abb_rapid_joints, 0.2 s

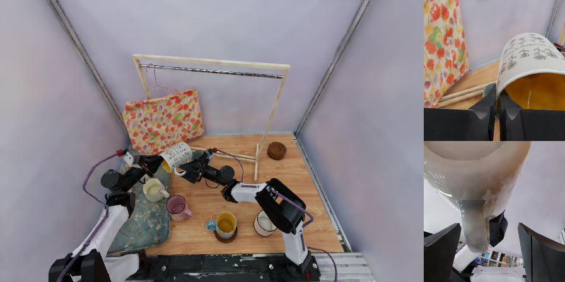R joints 43 117 63 73 -27 98, 315 136 271, 31 91 29, 11 27 -96, 69. L joints 8 69 36 48 49 -10, 362 226 304, 74 -65 17, -66 -75 0, 5. Camera -55 1 873, 66 1 -75, -1 -100 -3
T_ROB_R: MoveAbsJ [42.9,117.4,63.3,72.7,-26.8,97.7], vmax, fine, tool0;
T_ROB_R: g_MoveTo 69.4;
T_ROB_L: MoveAbsJ [8.1,68.9,35.6,47.7,48.6,-10.4], vmax, fine, tool0;
T_ROB_L: g_MoveTo 5.3;

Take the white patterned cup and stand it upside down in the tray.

T_ROB_R: MoveAbsJ [43.0,117.5,65.2,72.1,-25.3,98.7], vmax, fine, tool0;
T_ROB_R: g_MoveTo 70.5;
T_ROB_L: g_MoveTo 0.0;
